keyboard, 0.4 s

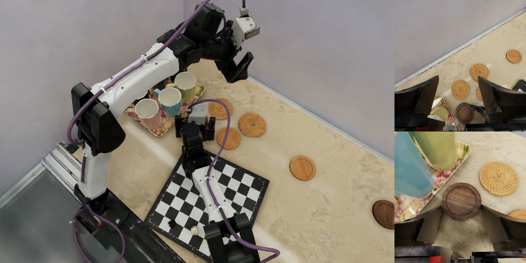R -11 744 374, 4 39 92, 100 0 -5, 88. L 128 514 467, 84 47 28, 32 1 -95, 88. Camera 762, -1 91 42, 100 1 0

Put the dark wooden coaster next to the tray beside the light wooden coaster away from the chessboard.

R> a1 r9 w5
